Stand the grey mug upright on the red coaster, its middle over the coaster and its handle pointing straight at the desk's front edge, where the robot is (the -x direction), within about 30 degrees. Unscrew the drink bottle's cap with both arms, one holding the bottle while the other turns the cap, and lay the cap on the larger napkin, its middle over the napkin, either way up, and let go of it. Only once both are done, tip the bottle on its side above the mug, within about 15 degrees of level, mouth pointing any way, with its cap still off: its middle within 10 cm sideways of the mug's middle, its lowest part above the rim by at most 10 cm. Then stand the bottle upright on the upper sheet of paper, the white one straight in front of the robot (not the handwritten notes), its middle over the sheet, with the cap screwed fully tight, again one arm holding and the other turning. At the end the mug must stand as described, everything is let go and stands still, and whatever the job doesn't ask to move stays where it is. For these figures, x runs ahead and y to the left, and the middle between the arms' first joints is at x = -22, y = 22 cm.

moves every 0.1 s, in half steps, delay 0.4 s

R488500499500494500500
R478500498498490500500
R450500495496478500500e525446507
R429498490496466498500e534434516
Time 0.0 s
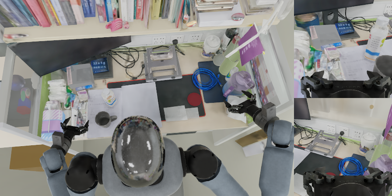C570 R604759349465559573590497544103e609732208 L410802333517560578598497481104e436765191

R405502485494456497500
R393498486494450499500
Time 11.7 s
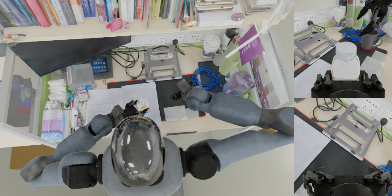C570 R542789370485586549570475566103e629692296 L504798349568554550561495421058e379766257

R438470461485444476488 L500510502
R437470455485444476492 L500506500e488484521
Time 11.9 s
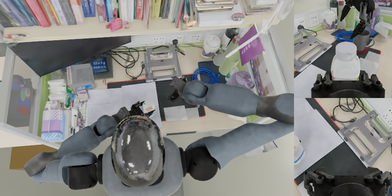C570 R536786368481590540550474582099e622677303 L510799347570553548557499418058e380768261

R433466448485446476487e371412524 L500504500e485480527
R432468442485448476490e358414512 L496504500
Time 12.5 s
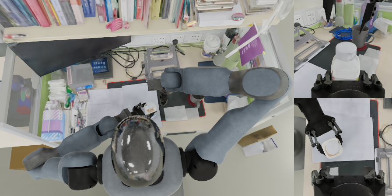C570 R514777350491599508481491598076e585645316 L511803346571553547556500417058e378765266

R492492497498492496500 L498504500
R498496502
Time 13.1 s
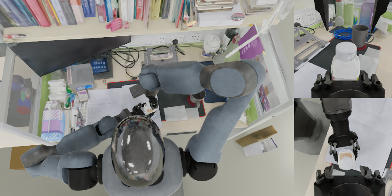C570 R506774343500600499459501591066e566637315 L511803346570553547556500417058e377763268

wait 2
R500510500
R500522500
R500540498500500500492
R500550498500500498492
R502544496498500498492
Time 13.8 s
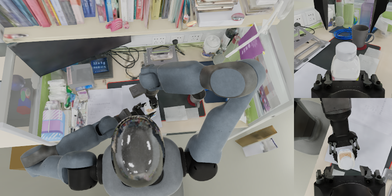C570 R506774344500600500459500591066e566637315 L511803347570553547556500417058e377763268

R500534496
R500518500500500500460
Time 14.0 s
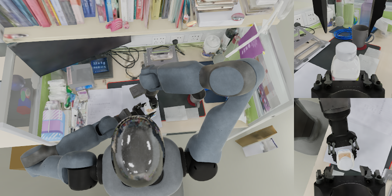C570 R506777344499600501459499591064e565639318 L511803347570553547556500417058e377763268

R500508500500500500460
R500502500500500500460
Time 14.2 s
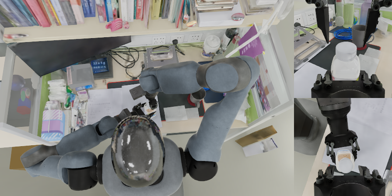C570 R506781344500600500459500591059e564640320 L511803347570553547556500417058e377763268

R500502498500500500463
R500502498500500500463
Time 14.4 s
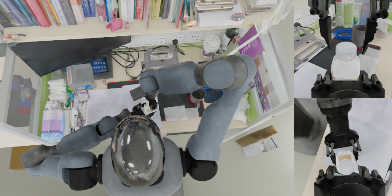C570 R506784344500600500459500591052e563642322 L511803347570553547556500417058e377763268

R500502498500500500463
R500502498500484500490
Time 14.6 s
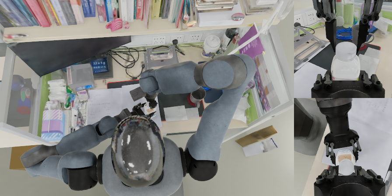C570 R506784344500600500459500591038e563642322 L511803346570553547556500417058e377763268

R500502498500468500490
R500500498500444500490
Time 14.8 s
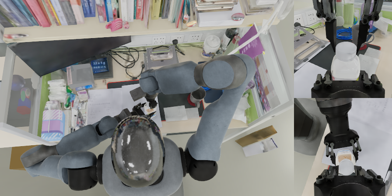C570 R506784344500600500459500591038e563642322 L511803347570553547556500417058e376763269

R500500498500424498490
R500500498500408498490e532526522
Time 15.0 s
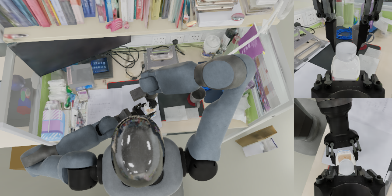C570 R506784344500600500456500590038e562642322 L511803347570553547556500417058e376763269

R500500498498400500490e547536529
R498500498498402502490
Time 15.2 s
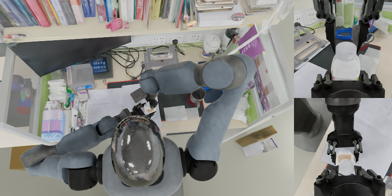C570 R506784344500600501443499582038e562641322 L511803347570553547556500417057e376763269

R498498498500400500490
R498496498500408500490e534530520
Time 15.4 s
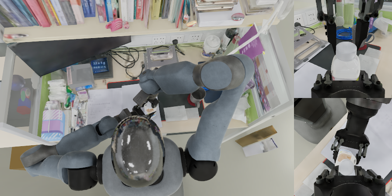C570 R506784344500600501420500560038e562642322 L511803347570553547556500417057e376763269

R498496498498416500490e546540525
R498494498498432502490
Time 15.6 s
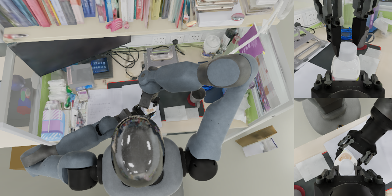C570 R506784344500600501404500526038e567645325 L511803347570553547556500417057e376763269

R498492498498446500490
R498488498500464500490
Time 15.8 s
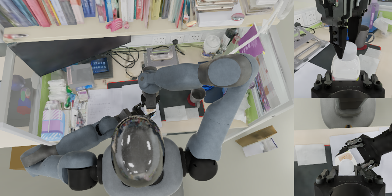C570 R506784344500600501401500489038e568646326 L511803347570553547556500417057e376763269

R498486500500478502490
R498478498500490502490
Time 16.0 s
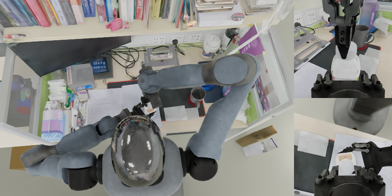C570 R506783344500600500410500456038e573650328 L511803347570553547556500417057e376763269

R500470498
R520472500500504500490
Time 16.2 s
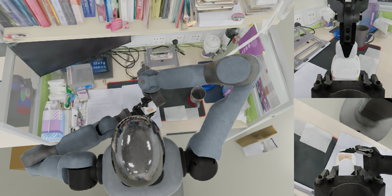C570 R506782344500600500416501445038e575651328 L511803347570553547556500417057e376763269

R538478502500508500490
R574492500500514500490
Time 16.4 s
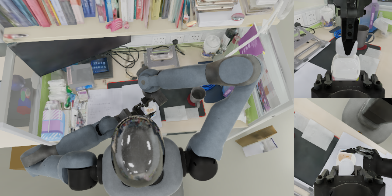C570 R505781344500600500420500440038e576652328 L511803347570553547556500417057e376763269

R601504499500520500490
R617522497498526500490
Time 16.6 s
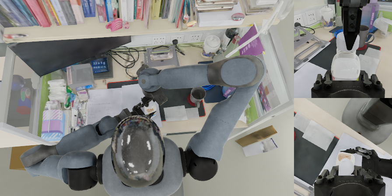C570 R506778344500600500420500440038e578650326 L511803347570553547556500417057e376763269

R619534495500526500490
R597568495500524500490
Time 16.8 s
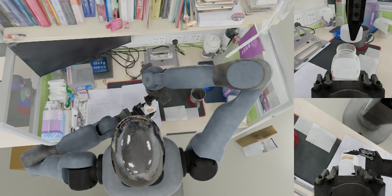C570 R511776344500600500418500443038e583650322 L511803347570553547556500417057e376763269

R569594492498522502490
R542620488496520502490
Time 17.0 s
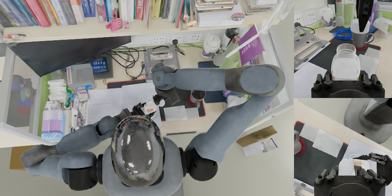C570 R522777345500600500414500450038e593652318 L511803347570553547556500417057e376763269

R523634492498518502490
R513624491496514500490
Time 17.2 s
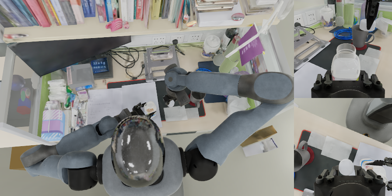C570 R534781345500600501410501457038e602657314 L511803347570553547556500417057e376763269

R511608491496514500490
R506572499500508500490e494552534
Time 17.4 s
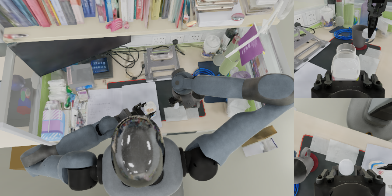C570 R541795345500600502406500466038e607665316 L511803347570553547556500417057e376763269

R506548497498506500490e500538518
R500520502
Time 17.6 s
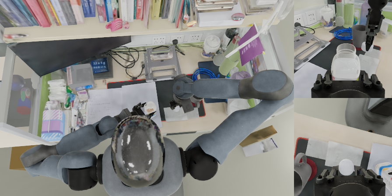C570 R542805345500600501405500470038e607671321 L511803347570553547556500417057e376763269

R502506504
R498500504
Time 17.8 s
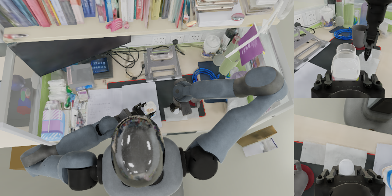C570 R543815344500600500404500473038e605676325 L511803347570553547556500417057e376763269

hold
hold
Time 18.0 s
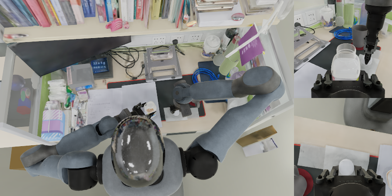C570 R544819344500600500403500475038e605679327 L511803347570553547556500417057e376763269

hold
hold
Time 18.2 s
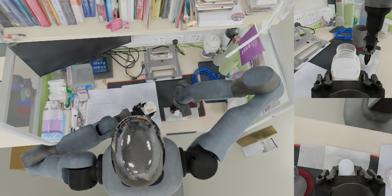C570 R544819344500600500403500475038e605680327 L511803347570553547556500417057e376763269

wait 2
R500508500
R500518500
R502524498
R502524498 Le492484517
R500514498500498498527 Le490482521
R500504500500498498527
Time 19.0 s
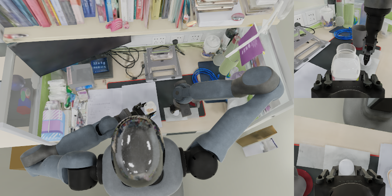C570 R544821344499600500403499476038e605681328 L511803347570553547556500417057e376763269

R502498500500500500524
R502498500500500500508
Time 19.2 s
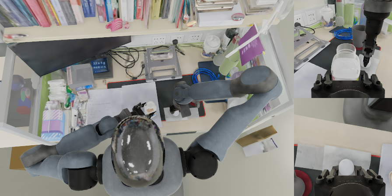C570 R544822344499600500403499476038e605682329 L511803347570553547556500417057e376762269

R502484500 L498490498e492484517
R502470498 L498478498e490478521
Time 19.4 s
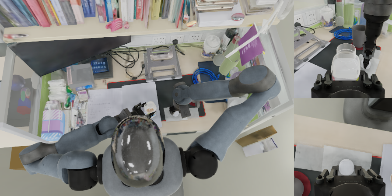C570 R544824344500600500403500475048e604683330 L511803347570553547556500417057e375761271

R505432494500504498500 L506448501498498496490
R511402489500508496500 L517420506497498488490
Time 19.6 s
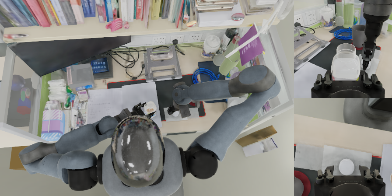C570 R544823344500600500403500476064e604682330 L511803347570553547556500417057e375760272

R522380480501516494500 L534422516491494471490
R534374468501522490500e545446406 L544442523483488458490
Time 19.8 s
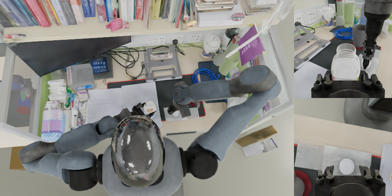C570 R544822344500600500403500475064e605681329 L510803347570554547557499418057e374759273

R538374464501526488500e543454400 L551468528475484449490e525536495
R536374462501526490500 L555476532472482443490e535548490
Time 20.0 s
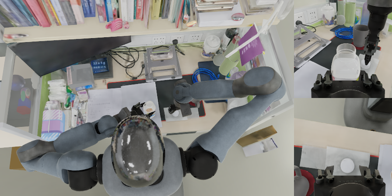C570 R545811343502600500402502479064e608675323 L511797347570554547558496418057e374758274

R536386468501524490500 L557484532468482442490
R531400473501522490500 L557484534468480442490
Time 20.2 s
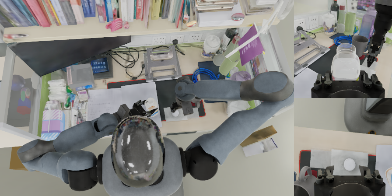C570 R548802341505600499401504485064e610671316 L514792348574548546559486420057e375759274

R522432484503514492500 L565482535466482446490
R513458491502508496500 L573484530463488450490
